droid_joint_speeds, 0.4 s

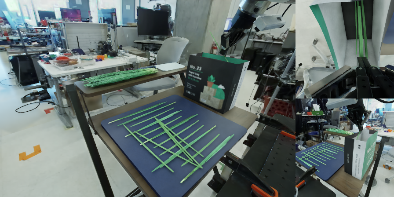R joints -10 16 -11 -128 8 169 -22, 601 -238 261, 37 -16 -91, 12 99 -12, 5. Camera 290 437 361, 68 -57 -46, -62 -78 4

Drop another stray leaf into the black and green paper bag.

[-0.03, 0.00, 0.03, 0.00, 0.02, 0.00, -0.04, 1.00]
